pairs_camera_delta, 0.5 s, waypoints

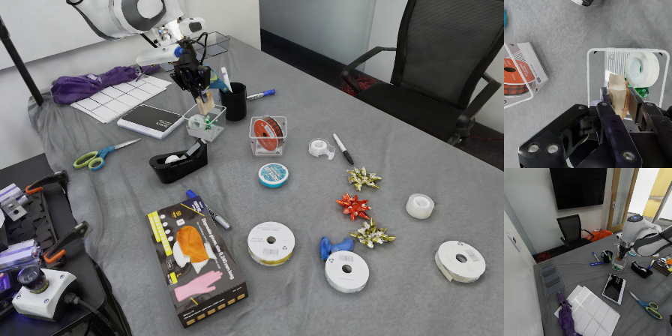R -147 -201 955, 30 78 55, -82 -9 57, 24. Camera 615, -6 -74 -67

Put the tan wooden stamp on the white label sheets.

position x=-186 y=-51 z=+79 rotation rx=+2.5 ry=-5.6 rz=+5.1 grip=-24
